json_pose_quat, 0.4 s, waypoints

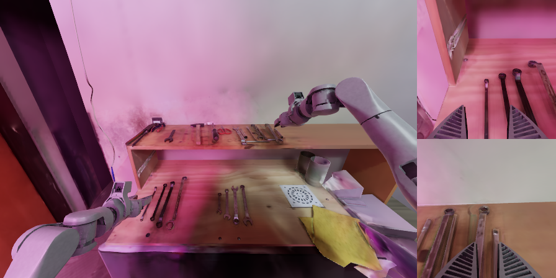R 815 -342 341, 84 -3 -54, -4 -100 -2, 27. L 569 328 84, 84 0 -54, -1 -100 0, 59. Base. Camera 48 18 611, 91 1 -41, 1 -100 -1
{"right": {"position": [0.815, -0.342, 0.341], "rotation": [0.003, 0.878, -0.022, 0.477], "gripper": 0.027}, "left": {"position": [0.569, 0.328, 0.084], "rotation": [0.000, -0.879, 0.004, -0.477], "gripper": 0.059}, "base": [0.000, 0.000, 0.000]}

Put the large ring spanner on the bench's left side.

{"right": {"position": [0.833, -0.324, 0.343], "rotation": [0.024, 0.878, -0.045, 0.475]}, "left": {"gripper": 0.060}}
